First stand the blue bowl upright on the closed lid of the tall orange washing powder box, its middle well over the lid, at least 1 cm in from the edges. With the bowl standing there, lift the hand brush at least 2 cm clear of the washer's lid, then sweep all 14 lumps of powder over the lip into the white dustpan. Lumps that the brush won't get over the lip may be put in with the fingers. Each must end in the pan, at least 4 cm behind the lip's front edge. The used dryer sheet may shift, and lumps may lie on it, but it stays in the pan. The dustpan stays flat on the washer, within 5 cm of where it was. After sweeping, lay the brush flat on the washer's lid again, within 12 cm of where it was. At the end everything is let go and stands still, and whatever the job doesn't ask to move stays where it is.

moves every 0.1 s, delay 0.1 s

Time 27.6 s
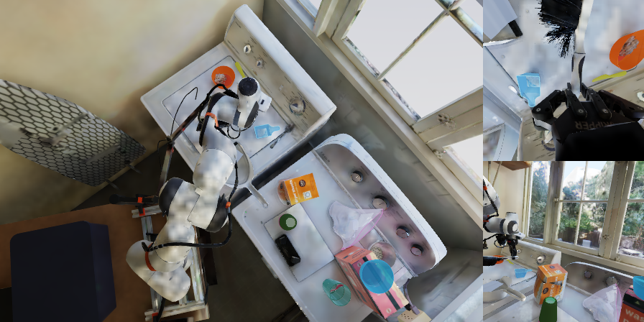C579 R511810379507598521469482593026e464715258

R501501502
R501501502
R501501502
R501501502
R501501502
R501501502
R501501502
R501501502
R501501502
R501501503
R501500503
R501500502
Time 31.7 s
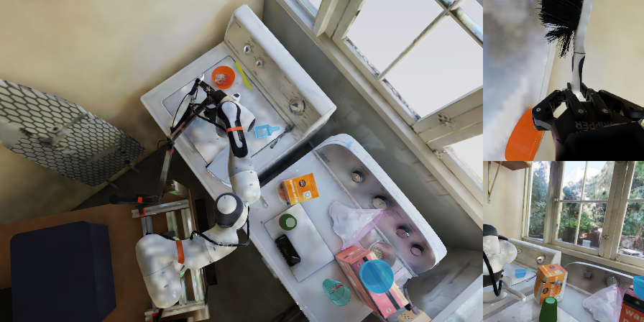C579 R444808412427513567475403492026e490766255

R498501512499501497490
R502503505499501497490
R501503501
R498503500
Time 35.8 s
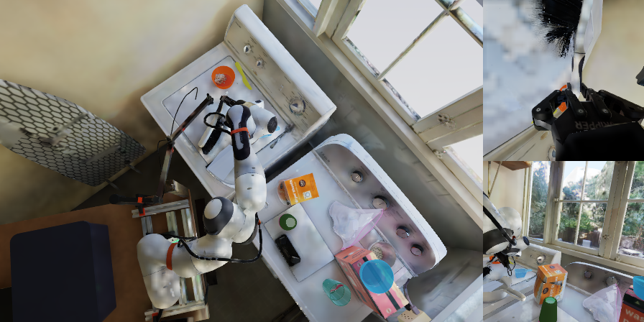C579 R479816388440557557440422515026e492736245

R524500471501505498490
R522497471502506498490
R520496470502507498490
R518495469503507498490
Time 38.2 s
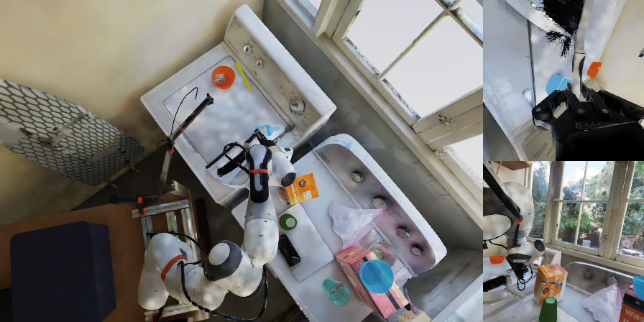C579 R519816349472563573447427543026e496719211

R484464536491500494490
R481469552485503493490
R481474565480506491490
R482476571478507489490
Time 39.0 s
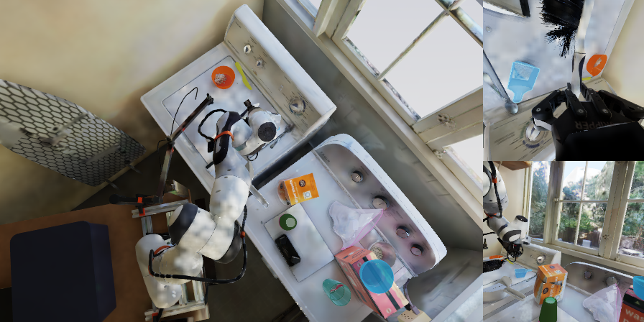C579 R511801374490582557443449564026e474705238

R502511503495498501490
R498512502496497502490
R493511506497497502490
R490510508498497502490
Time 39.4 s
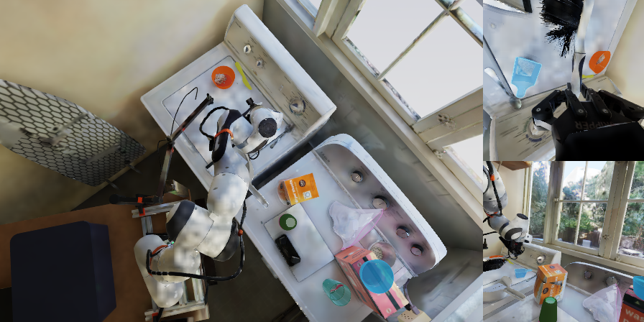C579 R514801373491583554443451566026e473705240

R491509509499497502490
R495507508
R498505505
R501502503
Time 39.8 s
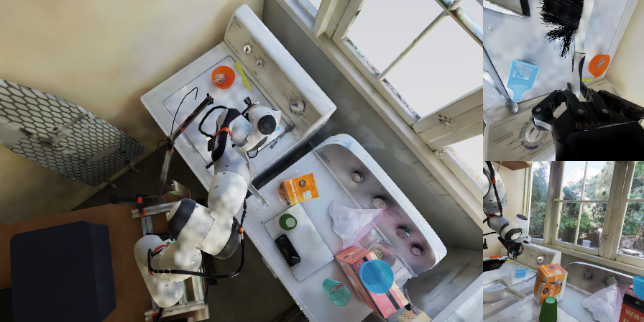C579 R511803374488584553442451565026e473706241

hold
R500498500
R499498499
R498498499
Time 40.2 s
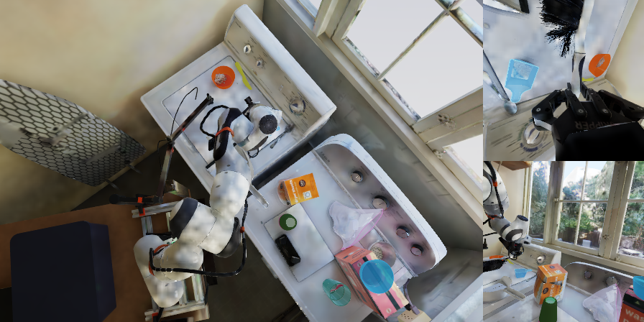C579 R512804375488584553443450565026e474708242

R498499499
R498499498
R499499498
R500499498
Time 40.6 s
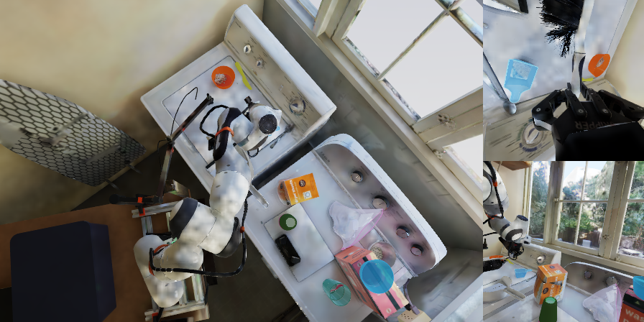C579 R512804375488584553443450565026e474708242

R500499497
R500499497
R500499497
R500499497
R500500498
R499500498
R499500498
R498500498
R500506498495503498490
R503511498490507497490
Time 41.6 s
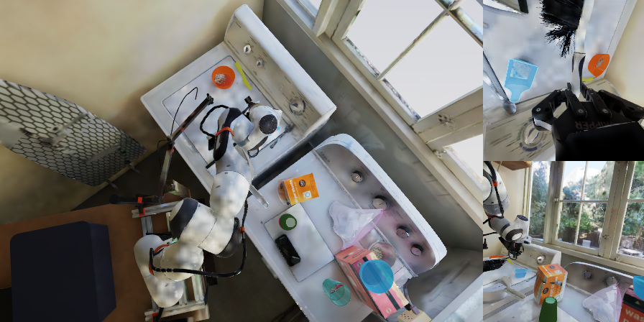C579 R511804375488584553443450565026e473708243

R506519499482513495490
R508523503477517494490
R509523508474519492490
R511523512474520492490
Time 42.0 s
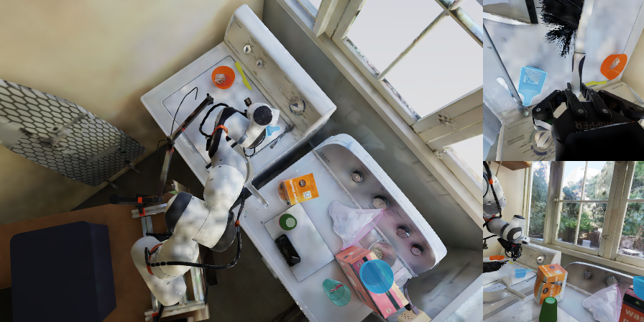C579 R512811371497594534449469580026e469709249

R514529516475520492490
R517538519476520492490
R518548523483515493490
R517554527489510494490
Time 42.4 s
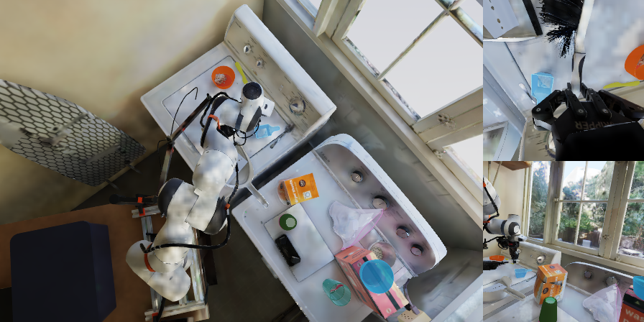C579 R514817371507599509464495593026e464716259

R514549525495506496490
R512540522498503497490
R509528518499502497490
R506519515500501497490
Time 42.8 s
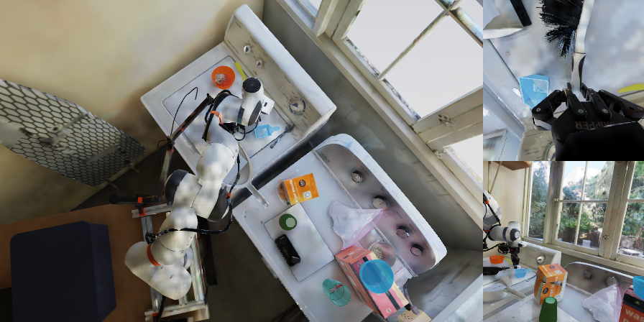C579 R517829374509600504467499595026e465727266

R503512513500501497490
R501508512500501497490
R500507511499501497490
R500507511499501497490
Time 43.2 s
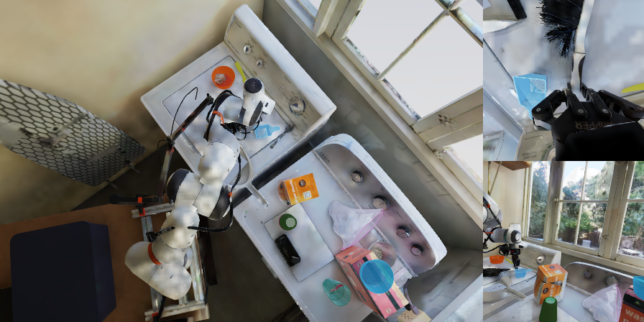C579 R518831375509600504468499595026e465730267

R499508510499501497490
R499509510500501497490
R499508509
R500506507
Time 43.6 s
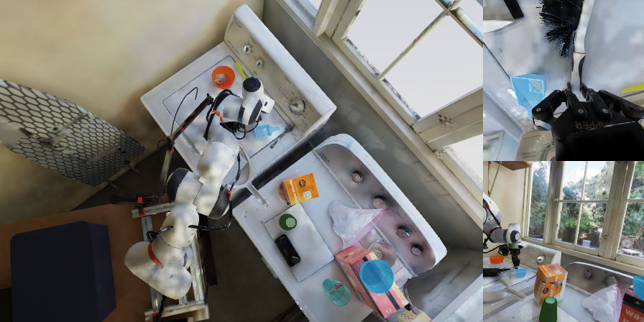C579 R517832376511599503468500595026e464731268

R502502505
R503499502
R502499500
hold
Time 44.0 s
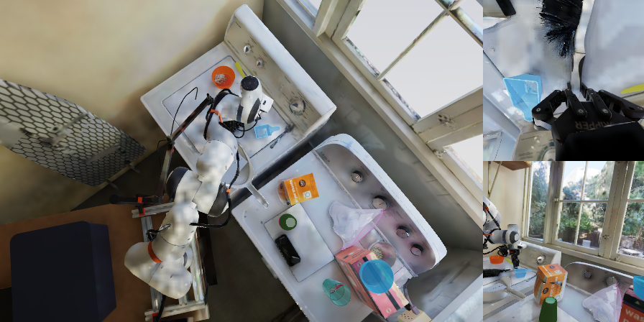C579 R518833378512599504469500595026e464733270

hold
hold
hold
R499499499500499501514
R499499499500499501513
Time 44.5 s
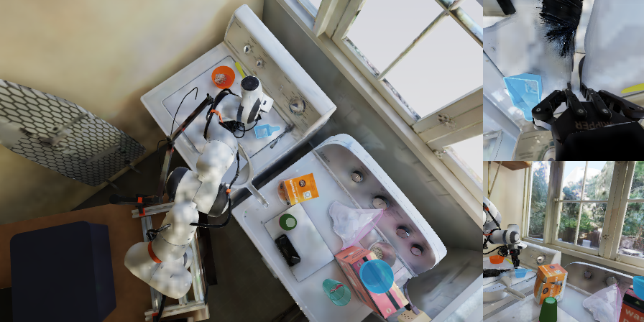C579 R518833378512599504469500595026e464733270

R499498499500499501513
R499499499500499501505
R499493498
R498488498
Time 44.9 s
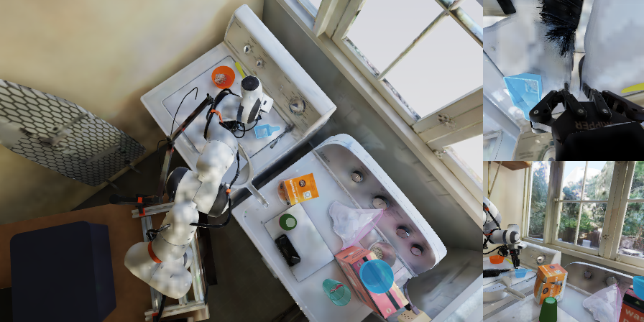C579 R518833378512599504469500595039e464733270

R496473496
R494459494
R492453479499499502485
R490451465499498504485
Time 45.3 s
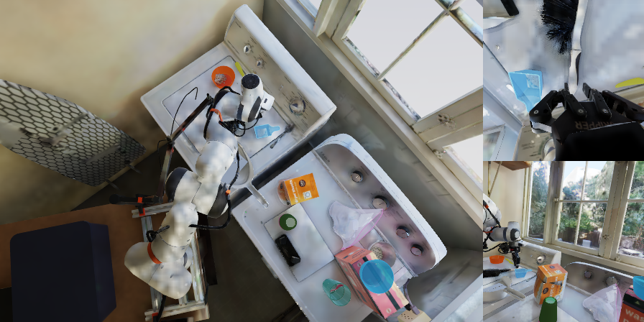C579 R519824379513599506469499595036e464728267

R488466440499498506488
R486481420499497509500
R484493407500497510500
R483499401501496510500
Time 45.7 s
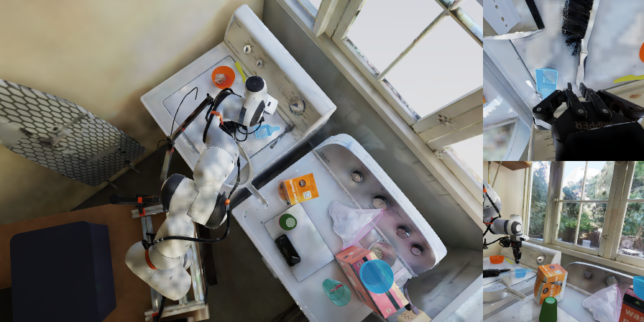C579 R519815367508600505468498595023e464716259

R481502401502496510500
R479502402502496509500
R479513420502497507500
R480524438502498505500
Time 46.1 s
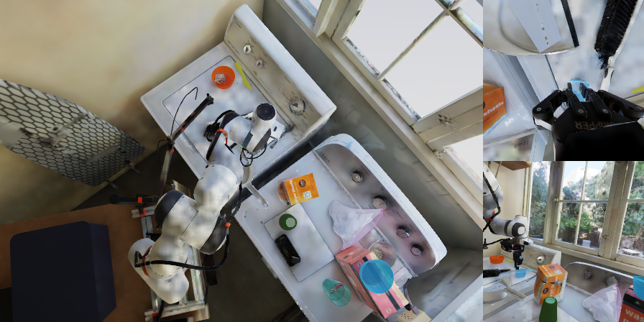C579 R519817338497600506466494594023e464702244

R481536463502498503500
R483544482502499502500
R486538494
R491530501
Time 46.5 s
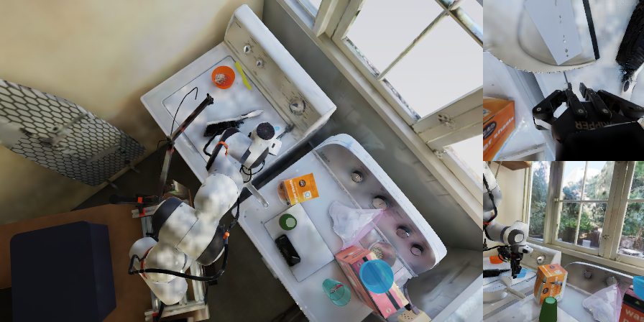C579 R515826329495600505465493593023e464699240

R495518503
R498509503
R499504503
R499502502
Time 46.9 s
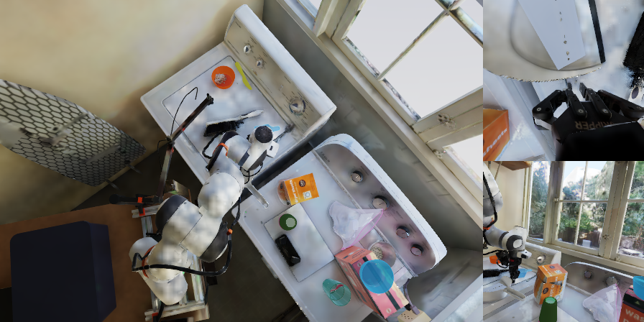C579 R514832329494600506465492593023e465701242

R499502502
R498502501
R498502501
R498502500
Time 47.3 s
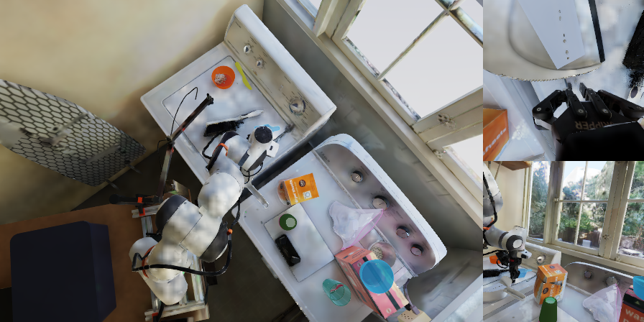C579 R514832329494600507465491593023e465701242

R498501500
hold
hold
hold
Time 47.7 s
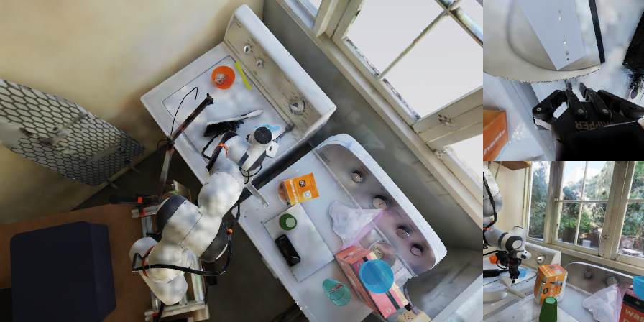C579 R514833329494600507465491593023e465701242

hold
R499501503
R498502505
R498505505
R499507504
R501509503
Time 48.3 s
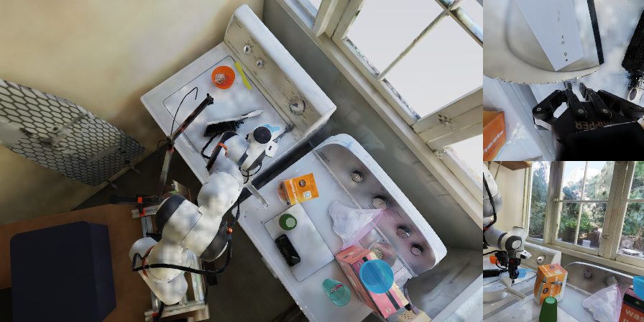C579 R513833330494600507464491593023e466702242

R502509502
R503509501
R503509501
R503509501
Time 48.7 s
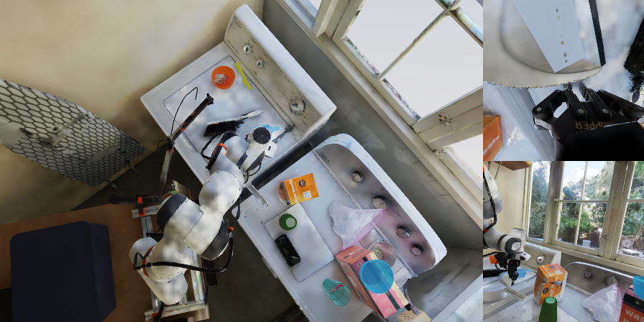C579 R512835330493599508464490593023e466702243

R503512501
R500500500500500500500
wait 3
R500501500500500500477
R500502500500500500477
R500502500500500500480
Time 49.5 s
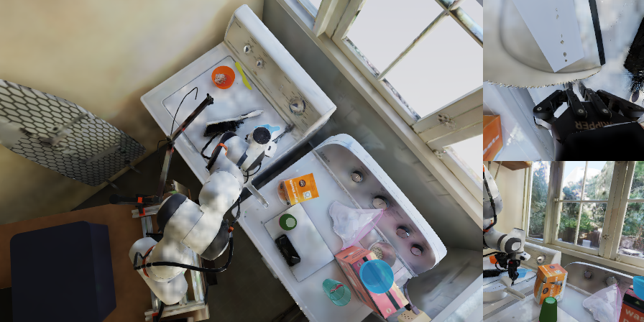C579 R513835331494599508464490593015e466702243

R500502500500500500490
R501488499
R501474498
R499454492499498500500
